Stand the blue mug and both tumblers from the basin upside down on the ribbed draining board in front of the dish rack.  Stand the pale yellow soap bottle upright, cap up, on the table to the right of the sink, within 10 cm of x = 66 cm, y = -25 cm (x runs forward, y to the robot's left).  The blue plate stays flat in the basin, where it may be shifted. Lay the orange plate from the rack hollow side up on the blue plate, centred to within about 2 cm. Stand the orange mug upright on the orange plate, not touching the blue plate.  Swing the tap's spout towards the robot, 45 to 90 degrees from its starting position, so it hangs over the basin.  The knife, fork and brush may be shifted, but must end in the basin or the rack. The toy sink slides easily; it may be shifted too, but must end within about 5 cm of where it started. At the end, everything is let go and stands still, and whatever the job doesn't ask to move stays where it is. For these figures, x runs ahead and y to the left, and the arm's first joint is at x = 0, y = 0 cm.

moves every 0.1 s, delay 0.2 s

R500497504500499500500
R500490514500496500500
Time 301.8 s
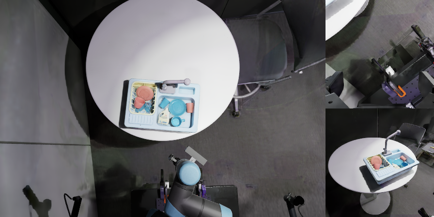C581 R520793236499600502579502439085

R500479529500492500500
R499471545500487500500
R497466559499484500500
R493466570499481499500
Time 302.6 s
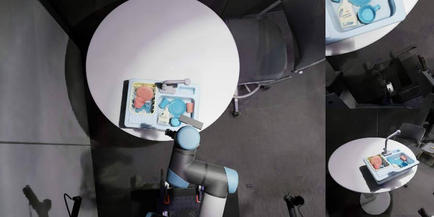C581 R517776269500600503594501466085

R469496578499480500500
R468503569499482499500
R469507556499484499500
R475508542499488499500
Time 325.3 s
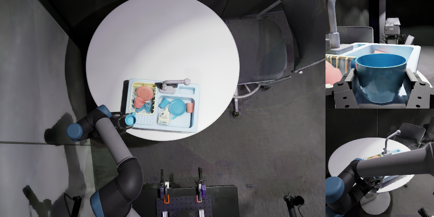C581 R456837291597500526526500403051

R500502500499500500460
hold
hold
R500502500
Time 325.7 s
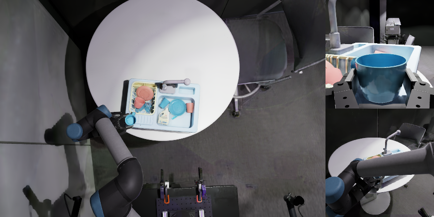C581 R456837291597500526526500403051

hold
R500497500
R500492500
R500487500
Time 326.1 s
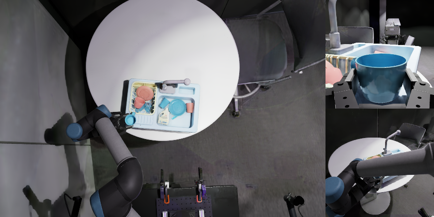C581 R456837291597500526526500403051

R500485500
R500483500
R500483500
R499482501
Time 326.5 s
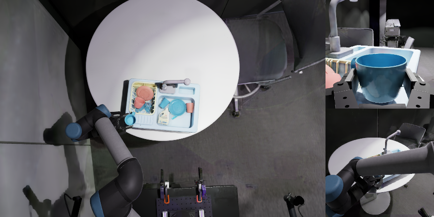C581 R456834291597500526526499403051

R499482501
R499481501
R500481500
R500481500
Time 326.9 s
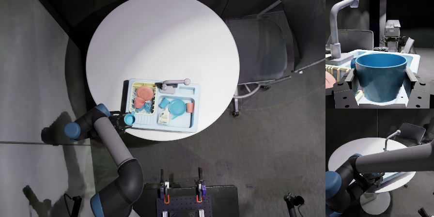C581 R456829291597500526526499403051

R500482500
R500487500479500495490
R500492500458500489490
R500495500441500485490
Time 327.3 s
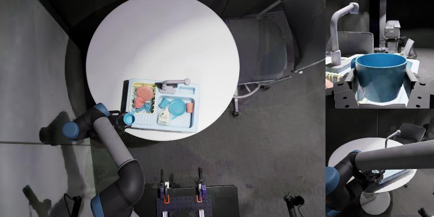C581 R456825291597500526526496404051

R500495500441500485490
R499496501441500485490
R500497500441500485490
R500497500441500485490
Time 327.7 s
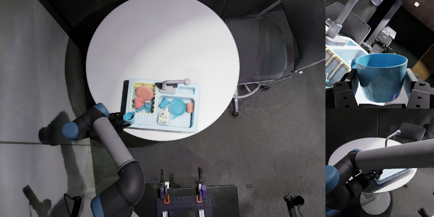C581 R456824291597500526519432429051

R500498500441500484490
R500497500441500484490
R500497500441500484490
R500498500440500485490
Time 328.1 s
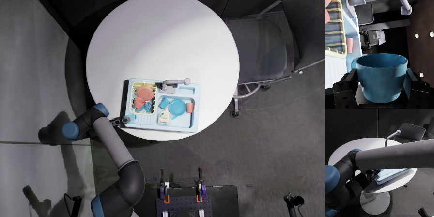C581 R456823291597500526501400496051

R500498500441500485490
R500498500441500485490
R500497500441500485490
R499498500441500484490
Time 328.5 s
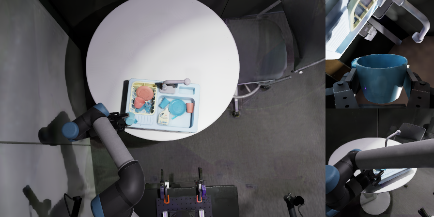C581 R456823291596500526482427566051

R500498500441500484490
R500498500463500490490
R500498500484500496490
R500498500
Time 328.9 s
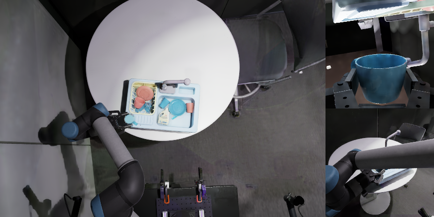C581 R456823291596500526474493596051

R500497500
R500497500
R500497500
R500498500
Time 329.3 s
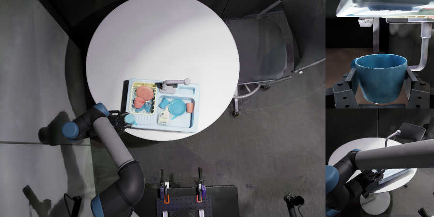C581 R456823291596500526474501596051

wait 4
R512511501500502501490
R537531501501504502490
R547539500502505502490
R532525499501503501490
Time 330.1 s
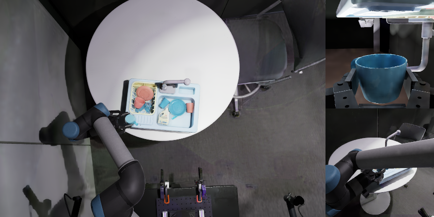C581 R459825291597500525475500597051

R509507500
hold
hold
hold
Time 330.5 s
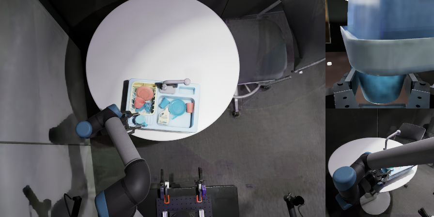C581 R468833291598501522478499598051

hold
R500502500
R500503500
R500504500
R501505500
R501505500
R501506499
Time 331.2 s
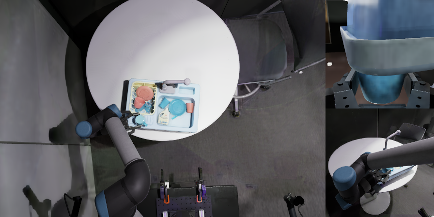C581 R468833291598502522478498598051

R500506499
R500507500
R500507500
R500507500
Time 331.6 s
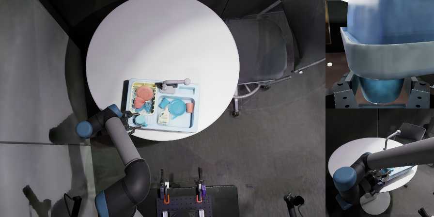C581 R469834291598502522478498598051

R500507500
R500507500
R500506499
R500505499
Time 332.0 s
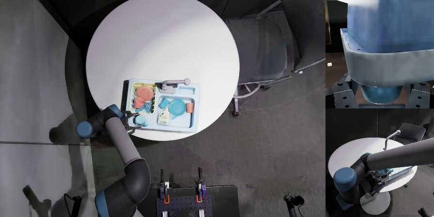C581 R468835291598502522478498598051

R500505499
R500505500
R500504500
R500503500
hold
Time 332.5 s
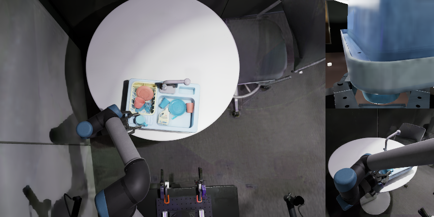C581 R468836291598501522478498598051

hold
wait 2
R500500500501500500517
R500500500501500500517
R500500500500500500517
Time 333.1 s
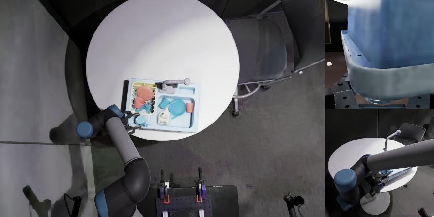C581 R468836291598501522478499598051

R500500500500500500512
R497496499
R493492498
R491490498
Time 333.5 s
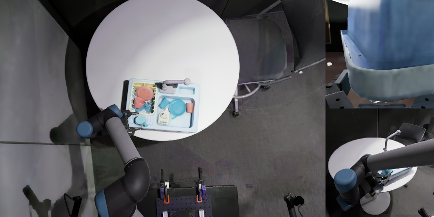C581 R468836291598501522478498598068

R490489498
R491489498
R491489498
R494488498
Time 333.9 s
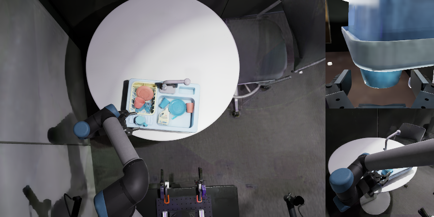C581 R465833290598501522478498598068

R497486499
R499489500
R499493500
R499496500
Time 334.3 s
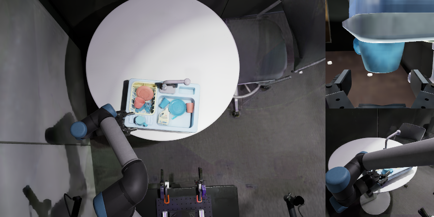C581 R464830290598501522478498598068

R500497500
R500497500
R500498500
hold
hold
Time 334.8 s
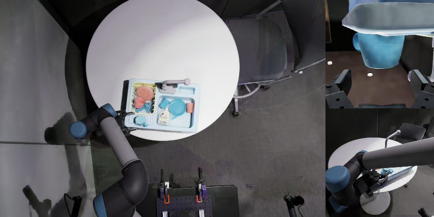C581 R463829290598501522478498598068

R503498499501501501500
R512496496505506504500
R524493492512514507500
R536492487519522511500
R543492483524528514500
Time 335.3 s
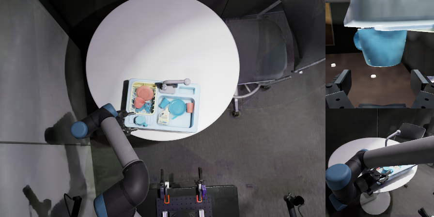C581 R466828289598503518483493598068

R545495480528532517500
R543499480531536519500
R538503483533539521500
R531505489534541523500
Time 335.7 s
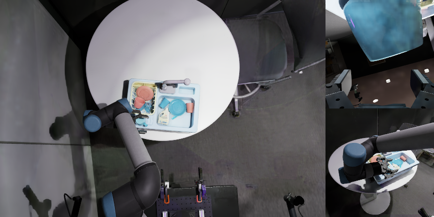C581 R481825283597521486521464591068

R523505497535542524500
R516504506535541524500
R511500515533539523500
R508495523531535522500
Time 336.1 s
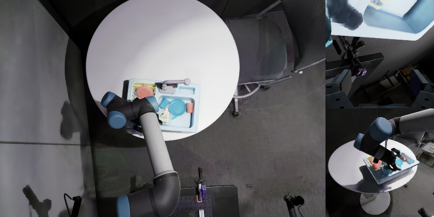C581 R491827280569560459572447545068

R507489528528530521500
R507485529526525519500
R506484526521520515500
R505486520516515511500
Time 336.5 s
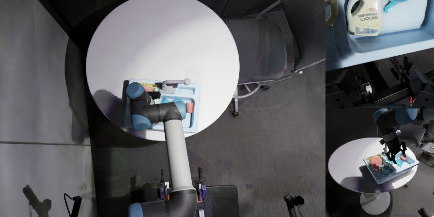C581 R494824288530589467593465490068

R503491512509509507500
R502497505504504504500
hold
R501502499
